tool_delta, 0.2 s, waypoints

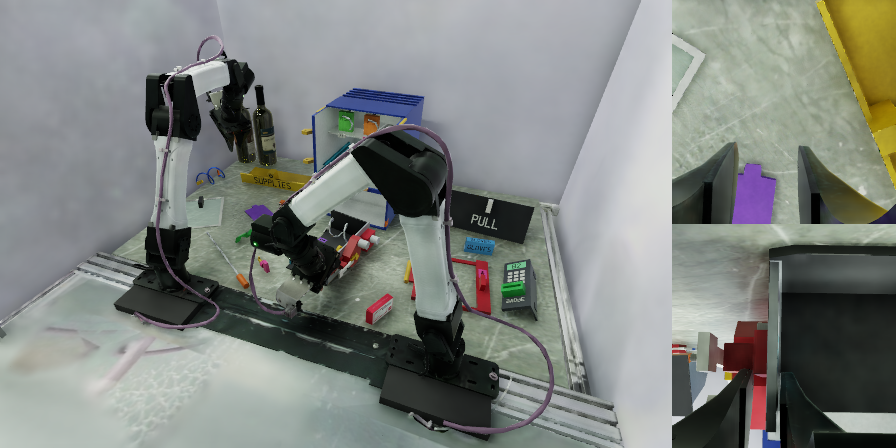R -10 571 649, 28 86 43, -84 -1 55, 10. L -321 449 1074, -34 86 39, 72 -4 69, 27. Camera 627, 0 58 82, 100 0 0

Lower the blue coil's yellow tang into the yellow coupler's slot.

R503500503500502500490 L522488518503512480499
